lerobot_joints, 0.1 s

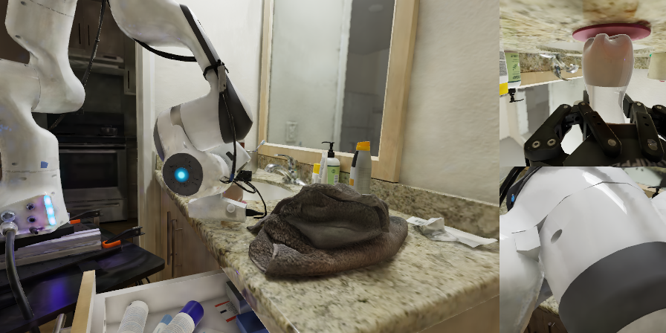R joints -79 27 7 -132 78 98 -160, 371 -332 86, 89 43 -16, -43 90 0, 49. Camera -217 -819 216, 80 58 -14, 59 -80 4
{"j1.pos": -78.9, "j2.pos": 26.8, "j3.pos": 6.6, "j4.pos": -132.0, "j5.pos": 77.6, "j6.pos": 97.6, "j7.pos": -159.5, "grip.pos": 55}

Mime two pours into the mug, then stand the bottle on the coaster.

{"j1.pos": -78.8, "j2.pos": 27.3, "j3.pos": 6.6, "j4.pos": -131.8, "j5.pos": 77.5, "j6.pos": 98.0, "j7.pos": -159.8, "grip.pos": 84}
